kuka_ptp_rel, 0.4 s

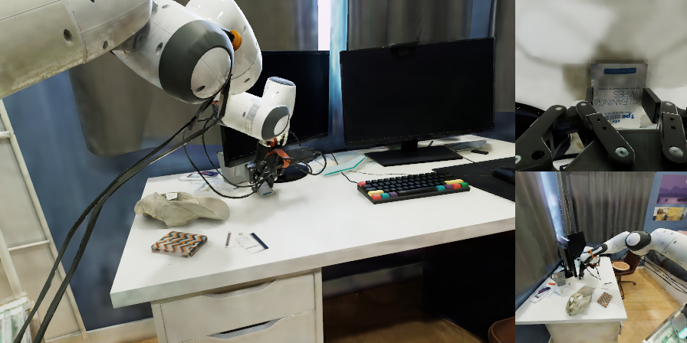R joints 5 69 31 -63 -12 138 -61, 709 393 25, 3 38 -93, -100 8 0, 56. Camera 122 -396 371, 56 78 -29, 79 -60 -8

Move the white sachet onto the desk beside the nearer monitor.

PTP_REL {A1 -0.83, A2 -1.38, A3 0.46, A4 -1.56, A5 0.22, A6 0.06, A7 -0.01}
GRIP(87.7)
